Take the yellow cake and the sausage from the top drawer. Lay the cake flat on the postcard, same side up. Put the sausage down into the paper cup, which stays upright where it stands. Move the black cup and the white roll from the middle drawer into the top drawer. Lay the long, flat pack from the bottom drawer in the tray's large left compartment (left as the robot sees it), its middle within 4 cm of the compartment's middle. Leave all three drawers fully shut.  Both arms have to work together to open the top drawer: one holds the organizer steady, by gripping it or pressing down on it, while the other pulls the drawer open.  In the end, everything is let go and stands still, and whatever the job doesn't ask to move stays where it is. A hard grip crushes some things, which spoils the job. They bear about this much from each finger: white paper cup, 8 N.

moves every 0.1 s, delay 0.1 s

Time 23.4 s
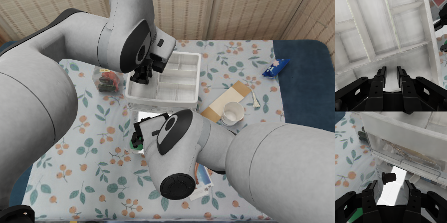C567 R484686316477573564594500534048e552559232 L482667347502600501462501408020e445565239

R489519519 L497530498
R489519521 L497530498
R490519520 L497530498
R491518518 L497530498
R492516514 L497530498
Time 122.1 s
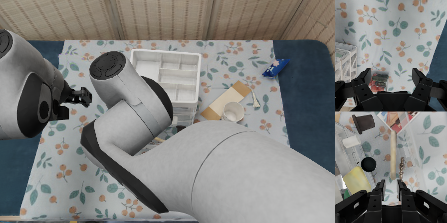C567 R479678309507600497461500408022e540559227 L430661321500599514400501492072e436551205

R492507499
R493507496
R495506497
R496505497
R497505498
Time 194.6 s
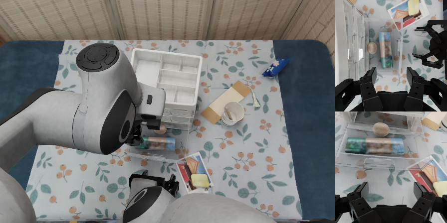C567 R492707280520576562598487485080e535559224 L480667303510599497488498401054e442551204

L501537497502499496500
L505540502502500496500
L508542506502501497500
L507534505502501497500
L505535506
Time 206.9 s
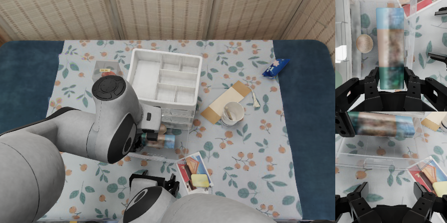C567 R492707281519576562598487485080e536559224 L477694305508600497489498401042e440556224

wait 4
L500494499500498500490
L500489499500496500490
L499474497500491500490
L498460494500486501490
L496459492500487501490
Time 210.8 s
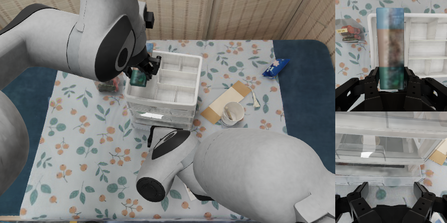C567 R503707316517576563598491485080e541565238 L480647338505600508599497484042e439555222

R498504516 L500497498
R498504514 L500499499
R498504513
R498504513
R498503511
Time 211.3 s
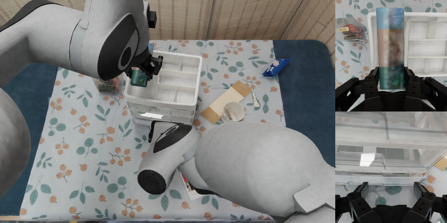C567 R504707319517576563598491485080e541566239 L480646337502600508599499485042e440555222

R497503509
R497503507
R497503506
R497503505
R497503505
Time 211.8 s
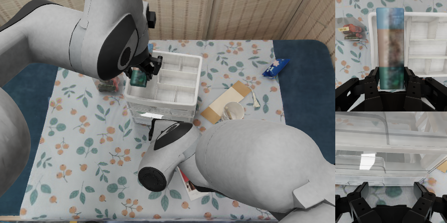C567 R504708321517576563598491485080e542566240 L480646337502600508599499485042e439555222

R497503505
R498502504
R499501502
hold
hold
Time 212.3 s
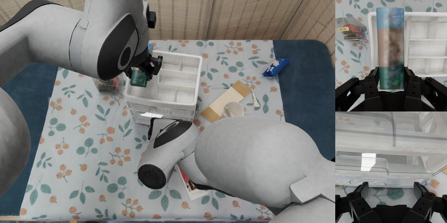C567 R503708322516576562599490487080e541567241 L480646337502600508599499485042e439556222

hold
L500500500
L499502500
L499505499
L499508498
L499512496
L499515495
L499517495
L499517496502501500490
L499518497
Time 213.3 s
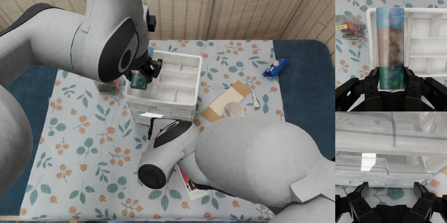C567 R503708322516576562599490487080e542567241 L480649336502600506599499485042e439556223

L499518498
L499519498
L499519499
L500517501
L500515502
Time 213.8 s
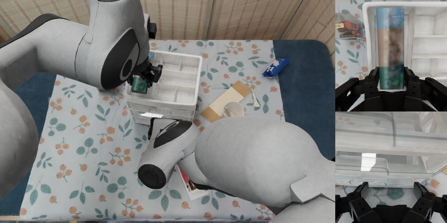C567 R503708322516576562599490487080e542567241 L479654336502600506599499484042e439556224

L501511504
L501509506
L501507506
L501505507
L502504506
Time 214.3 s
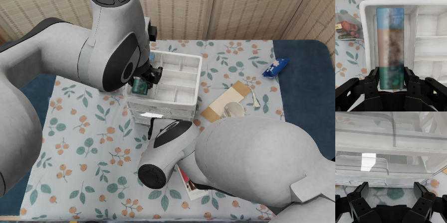C567 R503708322516576562599490487080e542567241 L479658337502600507599499484042e439557226

L502503506
L502503505
L502503505
L502506504
L502508504
L501511503
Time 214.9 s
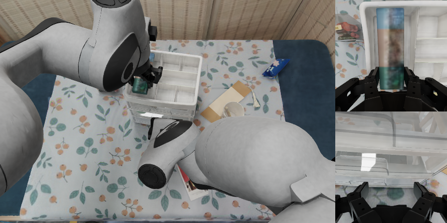C567 R503708322516576562599490487080e542567241 L479658338502600507599499484042e439557226

L501512502
L501511501
L500510500
L500510499
L500509499
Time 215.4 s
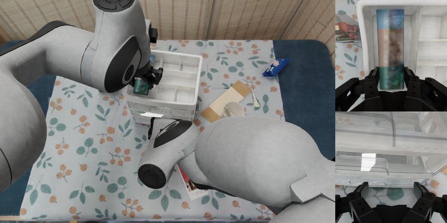C567 R503708322516576563599490487080e542567241 L480661338502600507599499484042e439558228

L500508499
L500506499
L500505498
L500504498
L500504498
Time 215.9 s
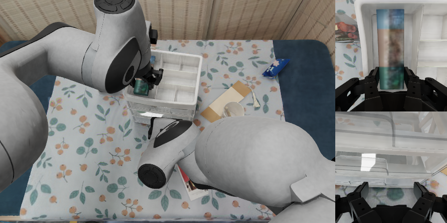C567 R503708322516576563599490486080e542567241 L480662338503600507599499484042e438559229

L500503498
L499502498
L498500498
L498499498
L498498498
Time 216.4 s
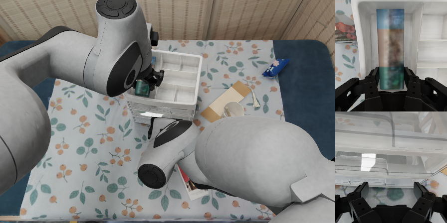C567 R503708322516576563599490486080e542567241 L480664338503600508599499484042e439559229

L497498498
L497498498
L497498498
L498498499
L498499499
hold
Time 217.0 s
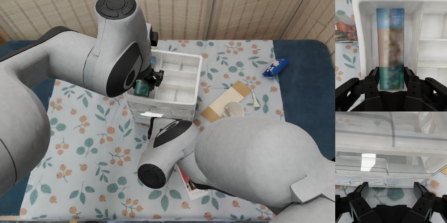C567 R503708322516576563599490486080e542567241 L480663338502600508599499484042e439558229

hold
hold
hold
L500500500499500500514
L500500500499500500507
L500500500499500500507
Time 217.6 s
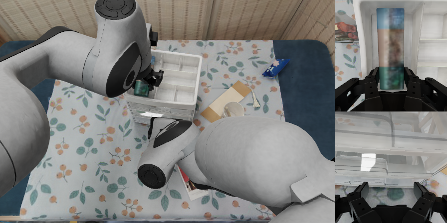C567 R503708322516576563599490486080e542567241 L480663338502600509599499484044e439558228

hold
hold
hold
hold
hold
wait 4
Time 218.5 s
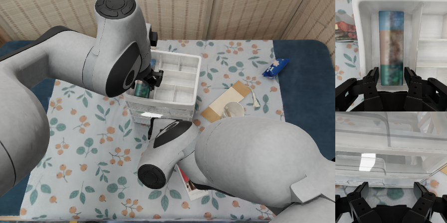C567 R503708322516576563599490486080e542567241 L480663338502600508599499485047e439558228

R499499497
R498498493
R497495486 L501497501
R497492479 L502494501
R502485479500501499500 L502484502
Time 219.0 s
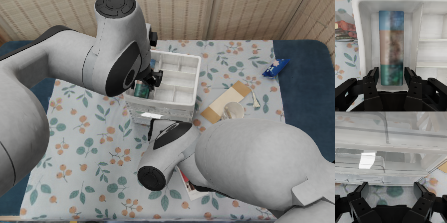C567 R503708320516577562599490487080e542566240 L479663338502600507599500485047e439558228

R508479482499501499500 L502474502
R514474486498501497500 L503463503
R518470489498500496500 L504454504503501498500
R517474491498500497500 L502451504503501498500
R515480493498499498500 L499458501502501498500
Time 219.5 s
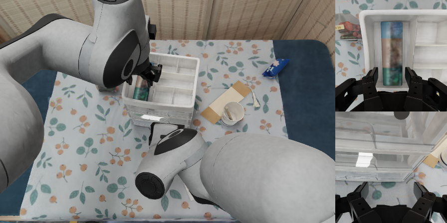C567 R506701314520577561598487485080e543561233 L479656338500600507599500486048e439557227

R511489495 L499473499
R507495497 L497483499500502497500
R504500498 L496489500500502497500
R501502499 L495491500500502497500
L496491501
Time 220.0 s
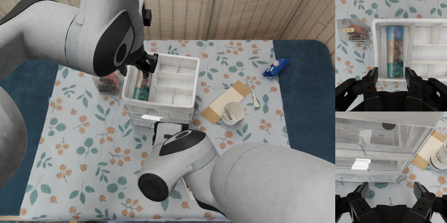C567 R509697313521577561598485485080e545558228 L476646339500600507599501486048e439556223

L497490500
L497489500
L497489500
L498490500
L500492499
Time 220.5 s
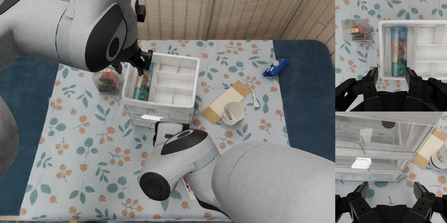C567 R509697313520578560598485486080e546558228 L473644339501600507599500486048e439555222

L502495499
L504496499
L504497499
L504497499
L503498499
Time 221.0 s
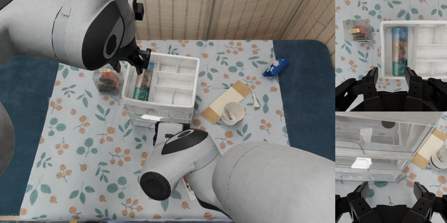C567 R509697313520578559598485486080e546558228 L473642339502600507599499485048e438555222

L502498499
hold
hold
hold
L500502500
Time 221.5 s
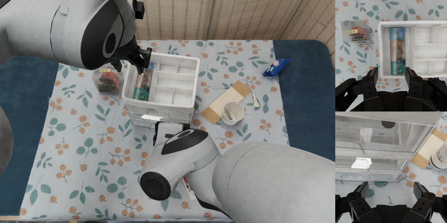C567 R509697313520578560598485486080e546558228 L474642339503600507599498484048e438555221

L500502500
L500502500
L500502500
hold
hold
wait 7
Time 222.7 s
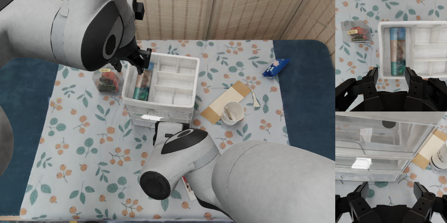C567 R509697313520578559598485486080e546558228 L474642339503600508599498484048e438555221

R497498502
R495496505501500501500
R489492510503500503500
R485490513504499504500
R486492511503499504500
R488495510503500503500
R491497510502500503500
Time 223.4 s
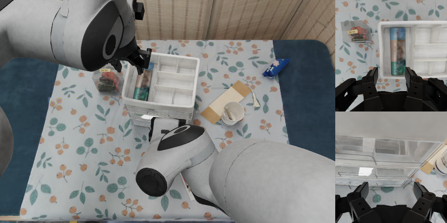C567 R505694316518577561598488487080e545558228 L474642339503600508599498484048e438555221

R494499509502500502500
R497500508
R501501507501499502500
R503501507501498502500
R506501508501497501500
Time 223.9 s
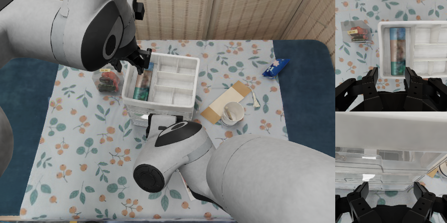C567 R503694319516577562599489487080e545559229 L474642339503600508599498484048e438555221

R508501509501496501500
R509501509501496501500
R509501509501496502500
R508500508501497501500
R507500508
